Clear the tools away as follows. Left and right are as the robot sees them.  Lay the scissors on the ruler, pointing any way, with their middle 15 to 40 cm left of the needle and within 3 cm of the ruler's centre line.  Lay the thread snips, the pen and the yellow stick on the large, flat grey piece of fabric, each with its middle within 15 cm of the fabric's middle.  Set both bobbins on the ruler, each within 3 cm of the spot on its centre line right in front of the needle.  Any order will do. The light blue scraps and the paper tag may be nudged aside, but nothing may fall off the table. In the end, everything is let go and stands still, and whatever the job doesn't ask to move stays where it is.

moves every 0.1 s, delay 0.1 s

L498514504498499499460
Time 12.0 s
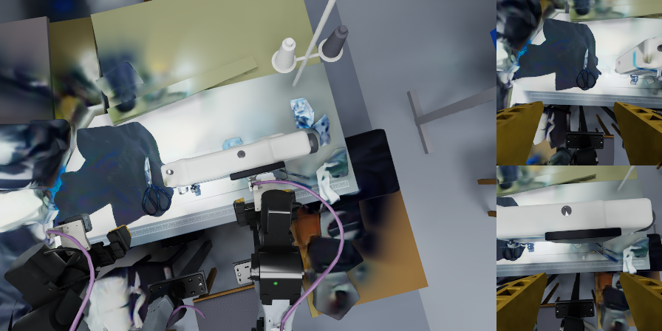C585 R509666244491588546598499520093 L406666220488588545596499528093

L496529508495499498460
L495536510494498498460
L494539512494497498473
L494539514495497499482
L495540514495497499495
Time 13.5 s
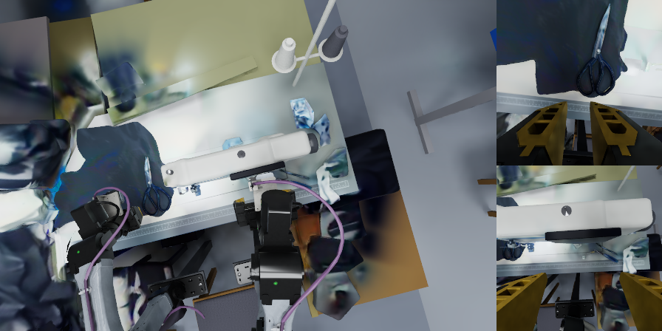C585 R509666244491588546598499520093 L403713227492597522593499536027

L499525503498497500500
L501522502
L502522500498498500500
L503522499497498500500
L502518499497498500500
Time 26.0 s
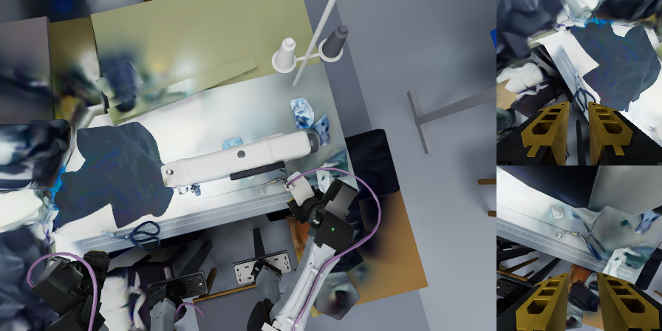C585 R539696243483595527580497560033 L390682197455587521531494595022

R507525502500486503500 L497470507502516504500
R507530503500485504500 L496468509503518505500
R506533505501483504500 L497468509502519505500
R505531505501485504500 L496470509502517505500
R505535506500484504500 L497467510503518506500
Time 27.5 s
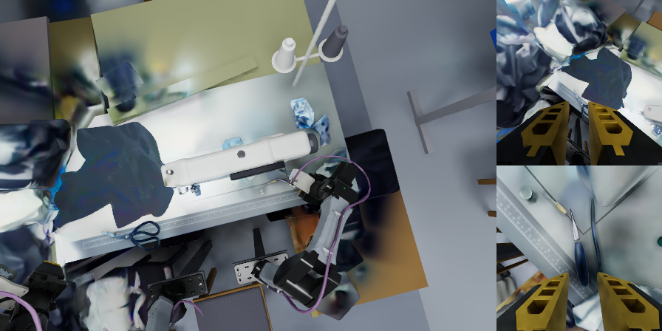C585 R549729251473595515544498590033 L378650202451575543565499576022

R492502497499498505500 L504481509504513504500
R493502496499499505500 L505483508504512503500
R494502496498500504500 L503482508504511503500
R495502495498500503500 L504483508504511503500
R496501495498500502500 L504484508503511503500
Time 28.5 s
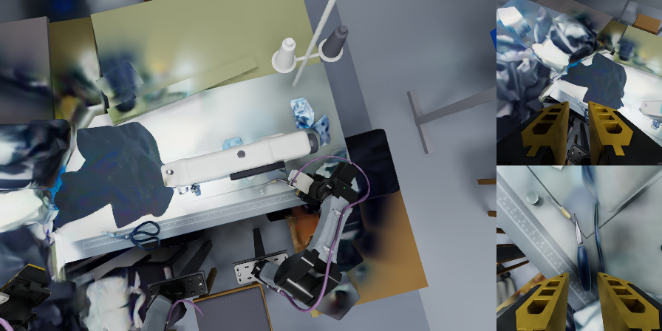C585 R547730250469594514542500591033 L376643203453573550573501568022

L506491507503507502500
L505491507503506502500
L505491507503506502500
L505492506503505502500
L504495504502504501500
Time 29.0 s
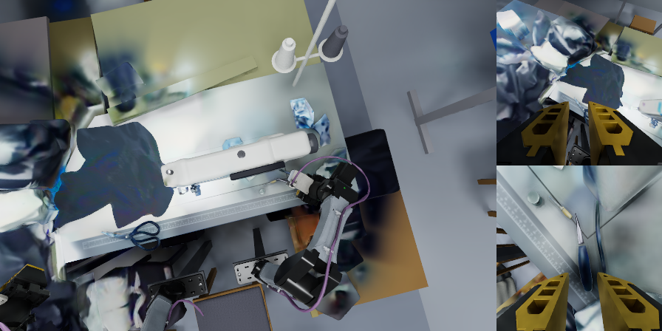C585 R547730250469594514542501591033 L377641204454572553576500565022

L502497502502502501500
L501497501
hold
hold
hold
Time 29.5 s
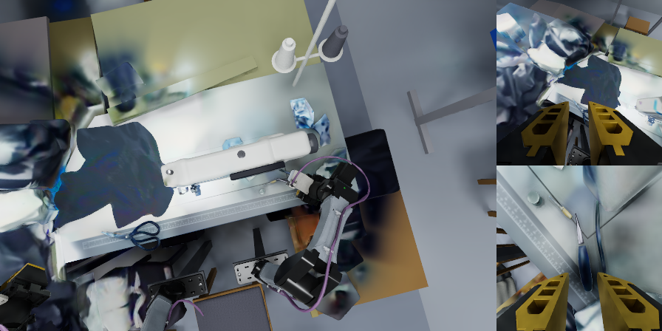C585 R547730250469594514542501591033 L378641205455571555577500564022

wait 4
R502507501
R503513502
R505517503
R506514505 L499502500
R507511508503500497500 L499502500
R507509508504500497500 L499503500
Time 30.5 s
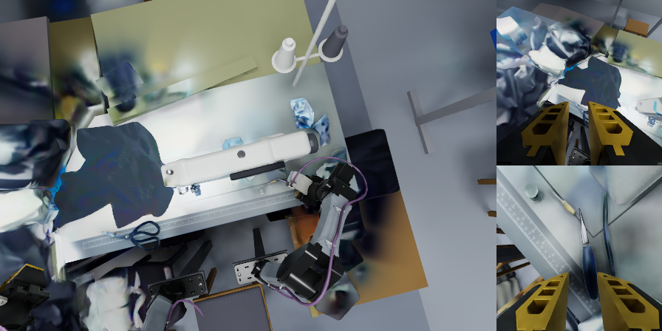C585 R547735248467594510542505590033 L378640205454570555577500564022

R506509508504500497500 L499503500
R506510507503500497500 L499502499
R506510508503500497500 L499501499
R506509507503500497500
R505508505502500498500
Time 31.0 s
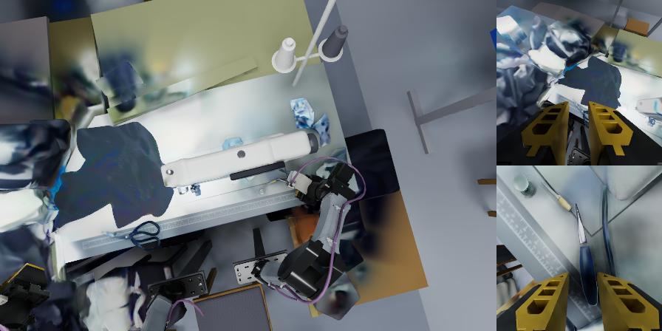C585 R547738249467594511542504590033 L377641205455570555577500564022

R505504506503500498500
R506502507503500497500
R505501507503500497500
R505501506503500497500
R504500505502500498500
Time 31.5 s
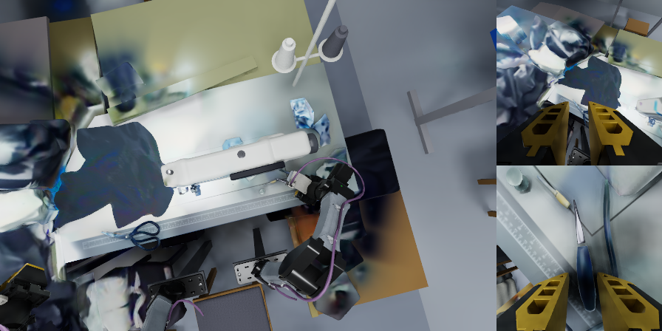C585 R548739249468594512543503590033 L377641205455570555577500564022

R503500504
R503500503
R502500503
R502500503
R502500503
R502500502
hold
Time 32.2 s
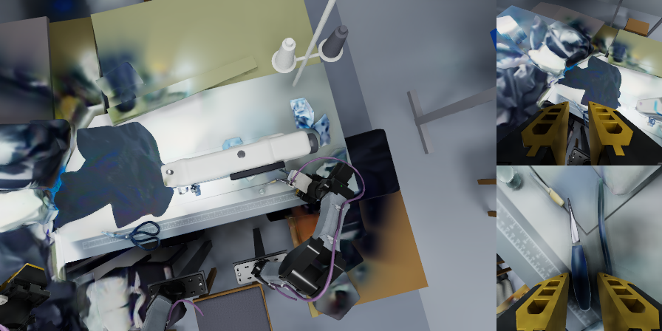C585 R549739251469594514543500590033 L377641205455570555577500564022

R499499498
R499499498
R499499498
R499499498
R499499498
R499500498
R499499498
R499499498
R499500498
R499500498
hold
R499499499500500500467
R500500500500500500467
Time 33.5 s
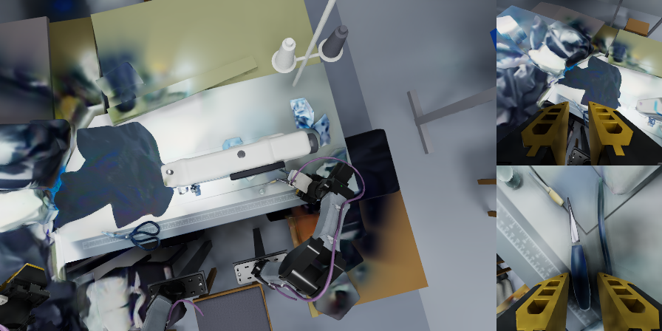C585 R548739250469594514542501591019 L377641205455570555577500564022

R500500500500500500482
R500500501500500500482
R500500501501500500482
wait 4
R498480497
R496461494
R486447482499499499490
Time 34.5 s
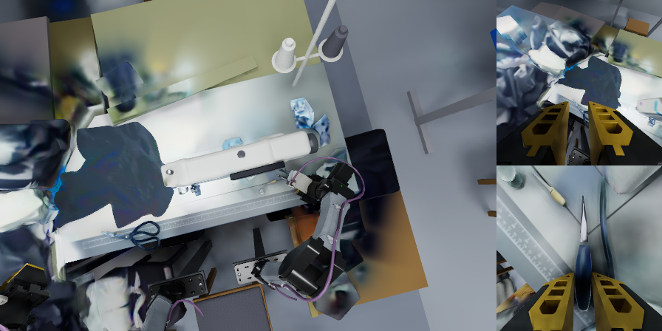C585 R547738249468594511542504590019 L377641205455570555577500564022

R478435475500498496490
R469441474499497496490
R461456474496497497490
R455472474493497499490
R466485477492499500490
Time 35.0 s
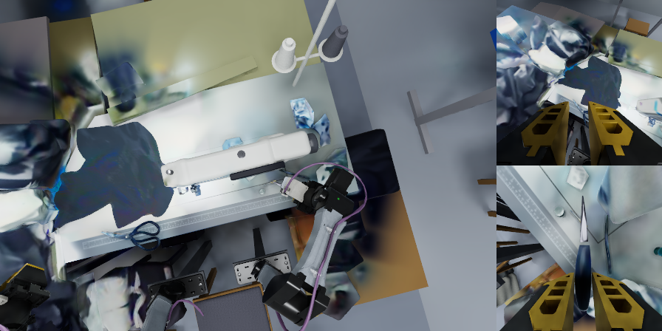C585 R538719243472595511538501592019 L377641205455570555577500564022

R468484479494499499490
R467482481495499498490
R460479480495498497490
R469482484496499498490
R470484483496500498490
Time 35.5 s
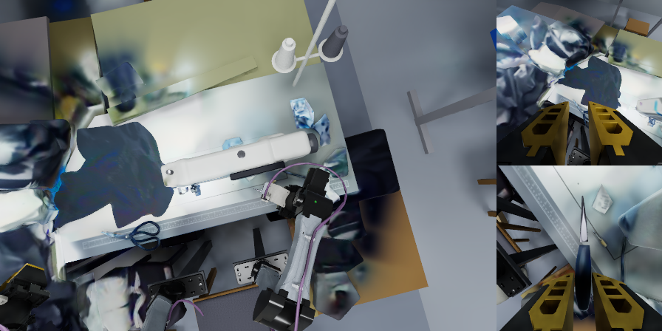C585 R524713239473596503532506594019 L377641205455570555577500564022

R468485482495500498490
R466484483496500497490
R461482483497499498490
R462482483497500498490
R469484486498501498490
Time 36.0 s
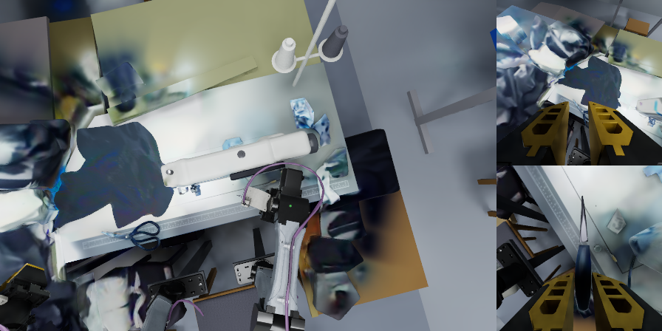C585 R510708234474597497528511595019 L377641205455570555577500564022

R468484489498501498490
R467482492499501498490
R471482495
R469480497502501498490
R467480496502502498490
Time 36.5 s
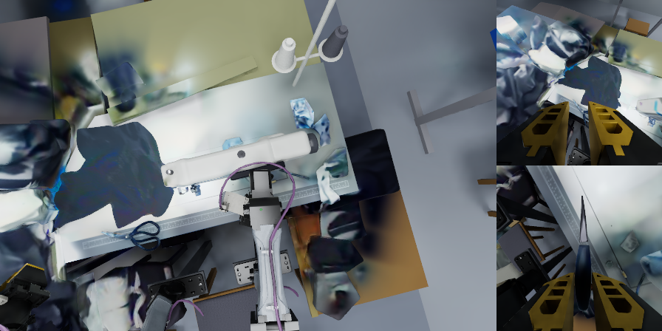C585 R497705231476597490524515596019 L377641205455570555577500564022

R470481497503502498490
R467482496502502499490
R466484496502503499490
R470485497502503499490
R466487497
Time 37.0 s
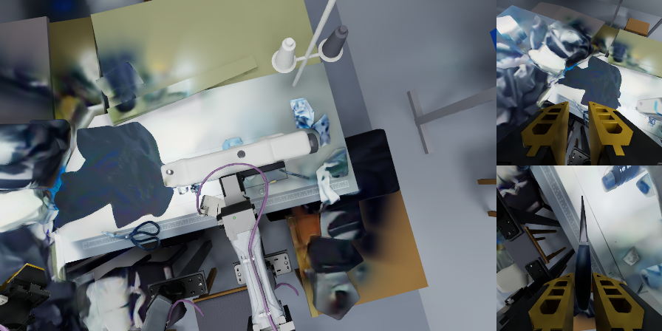C585 R482700228478597490521514597019 L377641205455570555577500564022

R465490497501503499490
R466491498501503499490
R462492497502503499490
R461492499502504499490
R461493500503504499490
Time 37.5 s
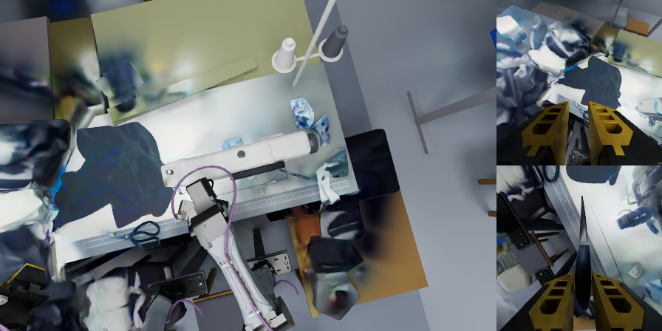C585 R468699225481597488520516597019 L377641205455570555577500564022

R459495503504505500490
R458497505504506500490
R454498507505506501490
R450500512507507502490
R449501515508508502490
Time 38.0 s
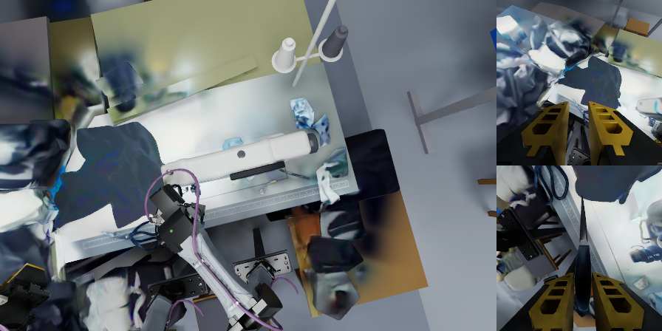C585 R452700222485598486522517596019 L377641205455570555577500564022

R448502518509508503490
R459500517508507504490
R460501517508508505490
R457502518509508505490
R449504519509508505490
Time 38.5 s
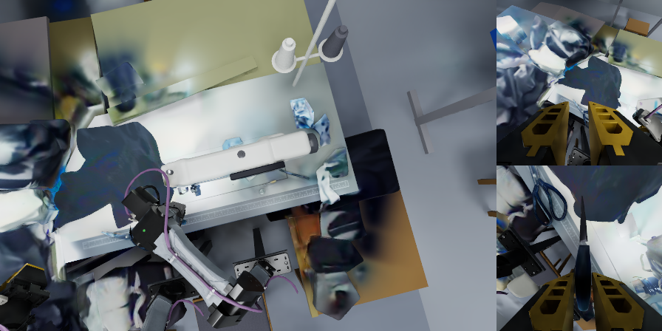C585 R439703224486599490529514595019 L377641205455570555577500564022

R456503516509507505490
R457504516509508505490
R455503517510509506490
R449505518510509506490
R457504515509507506490
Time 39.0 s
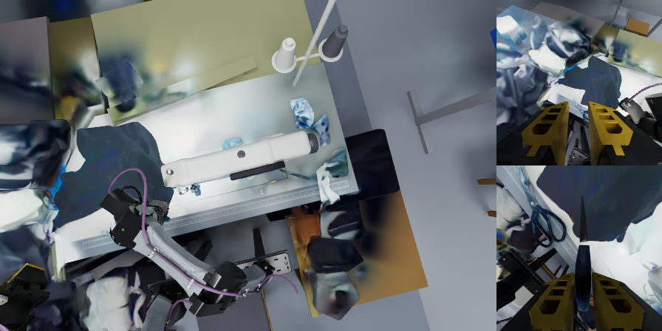C585 R424708227486599495535510593019 L377641205455570555577500564022

R457506515509508507490
R455506515509509507490
R447508517511510508490
R455506514510508508490
R456508513510509508490
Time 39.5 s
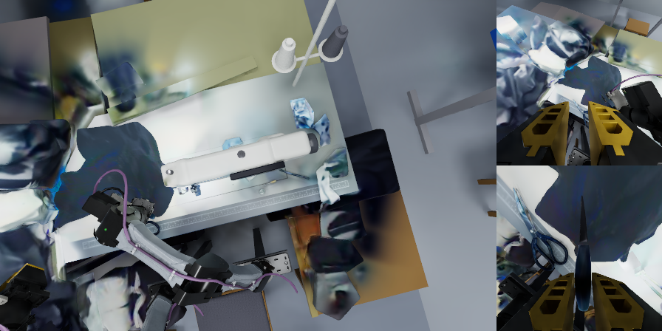C585 R410714228485599500542506590019 L377641205455570555577500564022

R455507514510510509490
R446509517511511510490
R456506514510508509490
R456508512510509509490
R455508512510510510490
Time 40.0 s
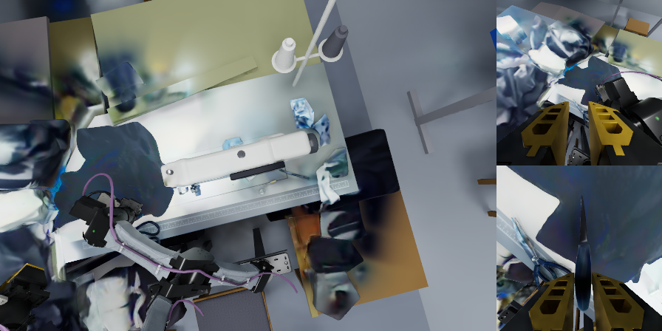C585 R399721229483598506550503587019 L377641205455570555577500564022

R457504514510509511490
R461508512510508510490
R465510511509508509490
R469504512509506509490
R474506512508505509490
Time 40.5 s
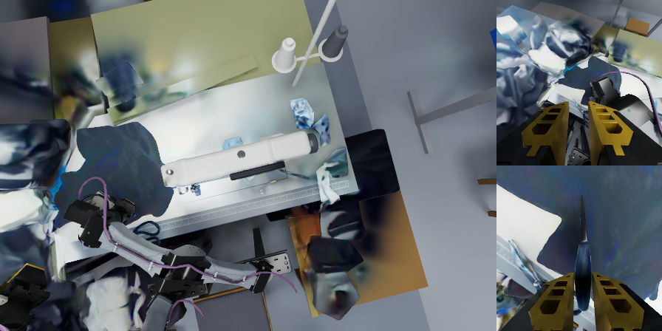C585 R389728230481597512556500583019 L377641205455570555577500564022

R479506511507503508490
R481503511507503508490
R485509509506502506490
R488512508506502505490
R488513507505501505490
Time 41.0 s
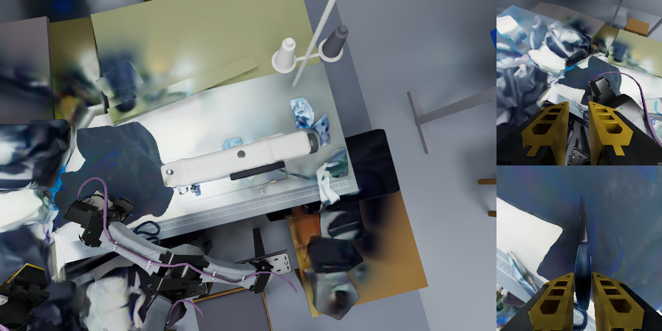C585 R387731230479597515558501582019 L377641205455570555577500564022

R487509507505501505490
R486505508506501506490
R486506508506501506490
R488509507505501505490
R488507507505501505490
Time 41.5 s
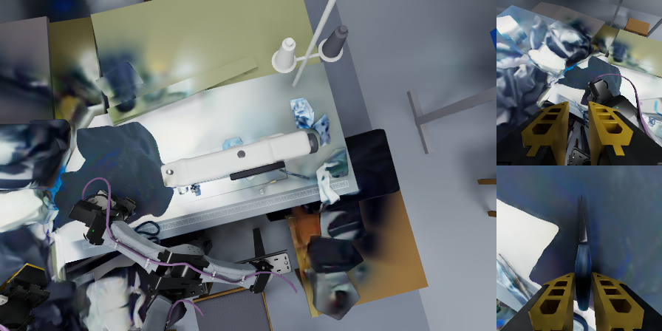C585 R387735230479597515558500582019 L377641205455570555577500564022

R487504507505501506514
R488503507505501505512
R488502506505501505510
R488500507505501505500
R489500506505501505500
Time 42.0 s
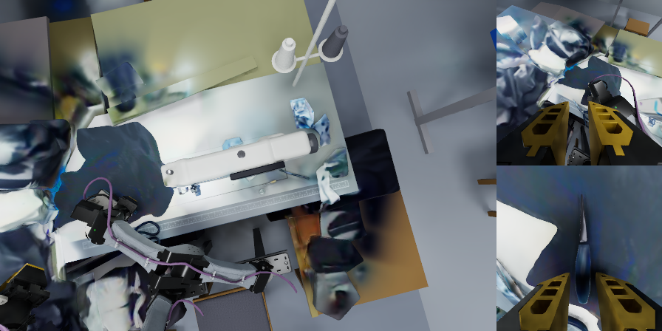C585 R387736231478596515558501582029 L377641205455570555577500564022

R489500506505501505500
R491500505504501504500
R491497504504501504500
R494497503503501503500
R497498502
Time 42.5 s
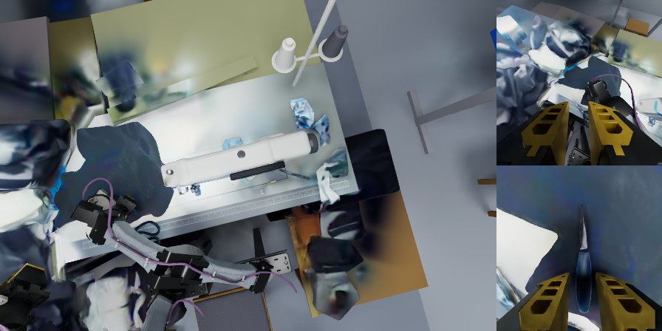C585 R384737232474595519559499581029 L377641205455570555577500564022

R499498501
R500497501
R500497500
R500497500
R500497500
R500497500
R500498500
R500498500
R500498500
R500498500
R500498500
R500498500
R500498500
R500498500
R500498500
R500498500
R500498500
R500498500
R500498500
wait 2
R504479500499499500500
R508459499
R521446499498495501500
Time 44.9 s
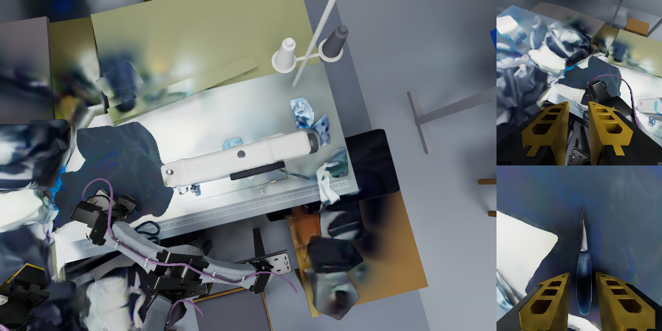C585 R385735232476595519559499581029 L377641205455570555577500564022

R534438497497492502500
R548440494495489501500
R558450495493487500500
R556468493492487498500
R552482490492487497500
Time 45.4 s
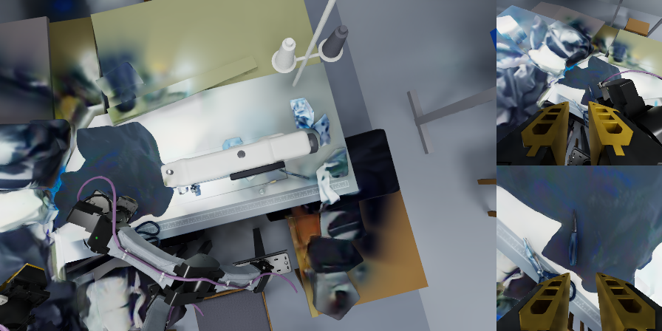C585 R400711232471594515552502585029 L377641205455570555577500564022

R547488487492487497500
R532494487493489498500
R532491487494489499500
R535489487494489500500
R544488485493489500500
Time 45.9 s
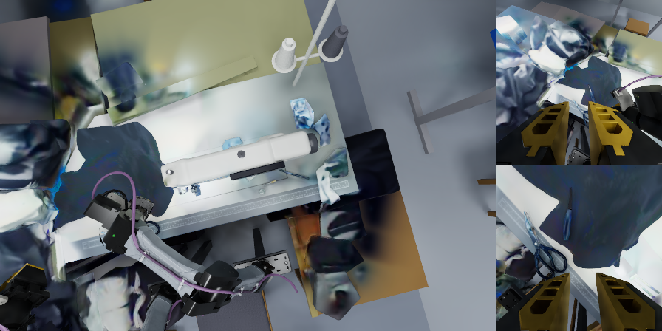C585 R414707230472596507544506590029 L377641205455570555577500564022

R534489489494491501500
R534489488495491502500
R536492485494490502500
R544493482493490501500
R533493486494492502500
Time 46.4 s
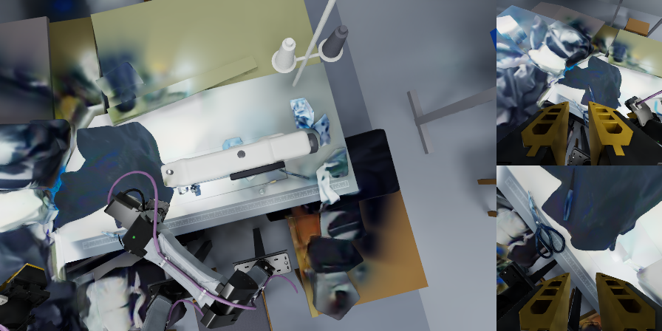C585 R428702228471596502537509592029 L377641205455570555577500564022

R534493486495492502500
R537497484494491502500
R545498483494491502500
R535497485494492503500
R534498487495492504500
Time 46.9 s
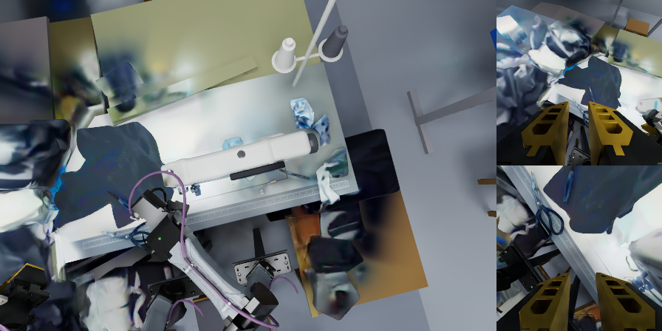C585 R443698227469595499533512594029 L377641205455570555577500564022

R536501488495492504500
R539503490495493504500
R541502494496494505500
R540503495496493506500
R533505494496494505500
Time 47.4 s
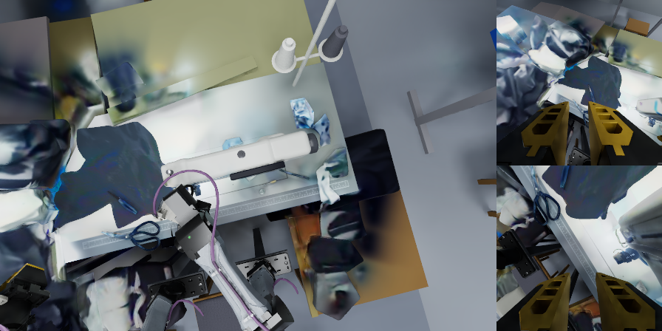C585 R458697228465594498530513594029 L377641205455570555577500564022

R533507494496494505500
R534507495497494506500
R528507493497494506500
R530507494498495507500
R530508494499494508500
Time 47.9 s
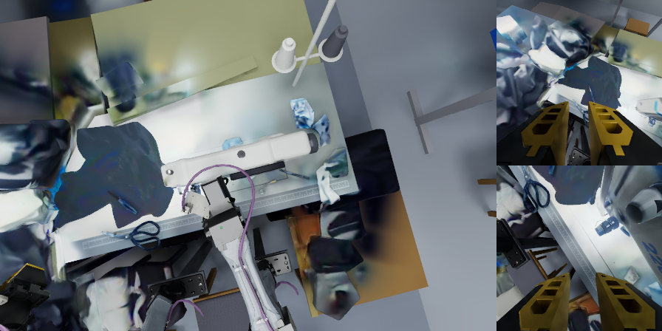C585 R473699232463593500531512594029 L377641205455570555577500564022

R523507492498494507500
R526507493499496508500
R527508492500495509500
R533510493501497510500
R536511495502498510500
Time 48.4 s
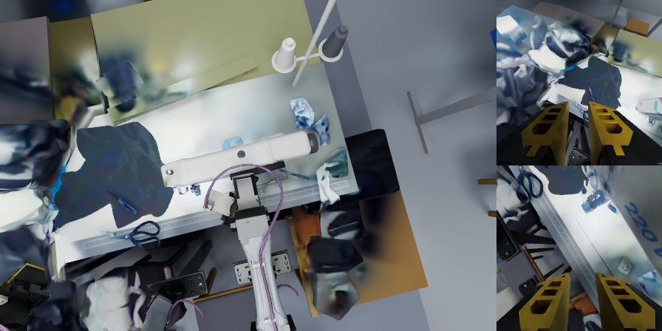C585 R488702235458591504533511594029 L377641205455570555577500564022

R532512495503497511500
R530512496504496512500
R529513499505497512500
R529515502505497513500
R517515501503496512500
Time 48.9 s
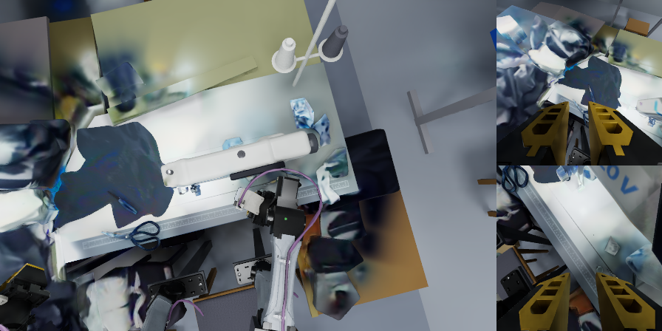C585 R505705237453587513537506593029 L377641205455570555577500564022

R517517504503497512500
R519517507505498512500
R519516509506499512500
R523518511507500512500
R523517514509500512500
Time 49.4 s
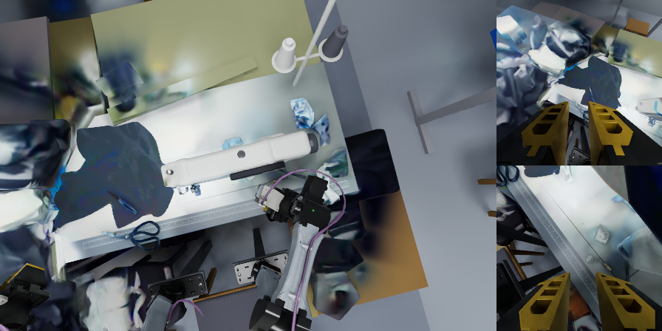C585 R517711240448584517539506592029 L377641205455570555577500564022

R527518516510501513500
R529518520512501513500
R529516524514500512500
R526512525514500511500
R523513527514500510500
